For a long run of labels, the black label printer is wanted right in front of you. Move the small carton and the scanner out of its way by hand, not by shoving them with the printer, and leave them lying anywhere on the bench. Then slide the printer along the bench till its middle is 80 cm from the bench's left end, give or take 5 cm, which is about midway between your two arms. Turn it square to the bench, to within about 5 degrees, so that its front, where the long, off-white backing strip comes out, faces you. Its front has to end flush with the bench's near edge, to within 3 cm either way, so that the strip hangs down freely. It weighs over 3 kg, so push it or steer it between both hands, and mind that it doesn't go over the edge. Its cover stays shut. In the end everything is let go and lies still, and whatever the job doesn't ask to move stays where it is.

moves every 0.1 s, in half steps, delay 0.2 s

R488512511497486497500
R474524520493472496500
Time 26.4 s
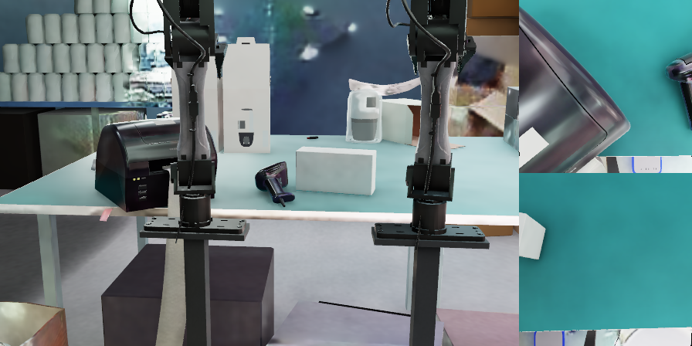C512 R603516588508587549599498486094 L465520604507589545599498488094

R465536530490460494500
R460540536490454494500
R457538537490450494500
R455536535490448494500
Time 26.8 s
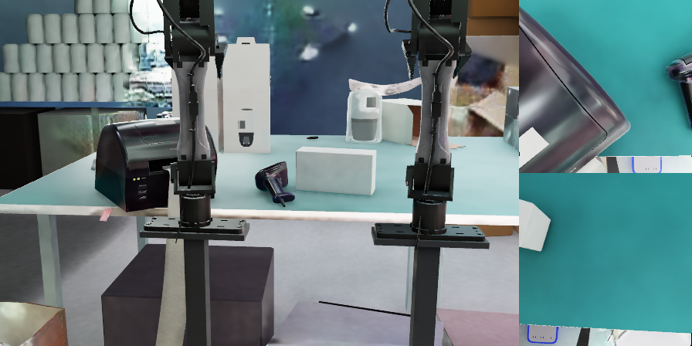C512 R599521591503590544600496500094 L465520604507589545599498488094

R454536537491448492500
R454538537491448492500
R454538537490448494500
R455538535490448494500
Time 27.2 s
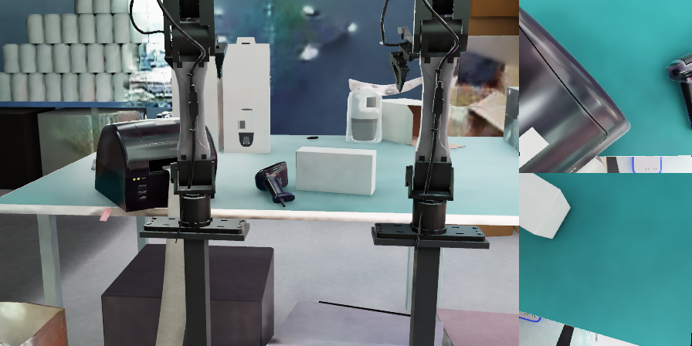C512 R593528597496592538597494525094 L465520604507589545599498488094

R454536537493446493500
R454530537494446495500
R454526540497446495500
R454522542497446495500
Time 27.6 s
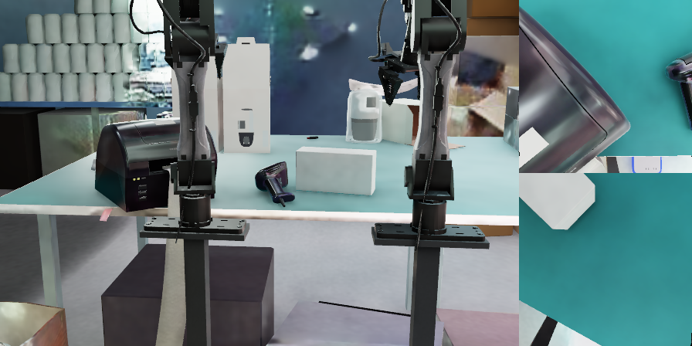C512 R586536601490596527587495549094 L465520604507589545599498488094

R454520542497446495500
R453520541496446496500
R453524538496448496500
R454524537496448496500
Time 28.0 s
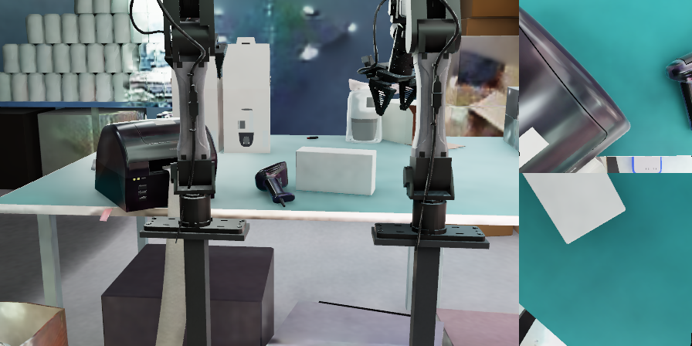C512 R580542607487597519571496570094 L465520604507589545599498488094

R466510526499462499500
R470508524499464499500
R472506526499468499500
R469510526499468499500
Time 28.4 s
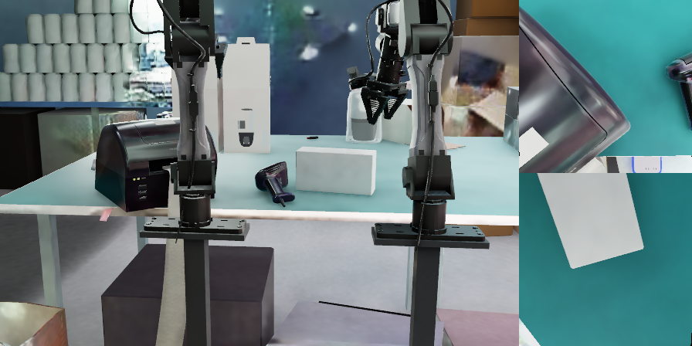C512 R575547611486598511556499583094 L465520604507589545599498488094

R474508520500474500500
R480504517500476500500
R480500517501480499500
R478502518501480499500
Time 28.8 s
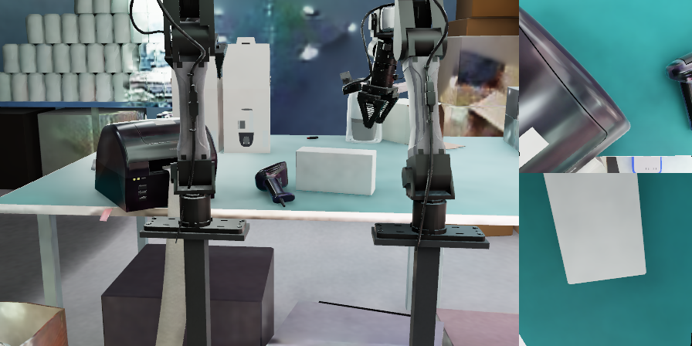C512 R572550613486599506545501589094 L465520604507589545599498488094

R481504515500480500500
R484504515500482500500
R484502515500482500500
R485500514501486499500
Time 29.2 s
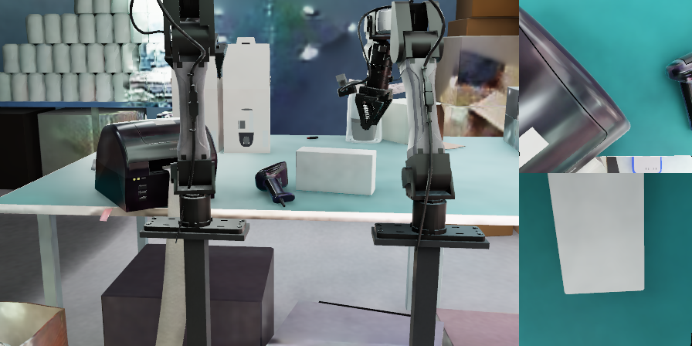C512 R570551615486599504539502592094 L465520604507589545599498488094

R488496511503490500500
R491494508503494500500
R493494507
R493494507
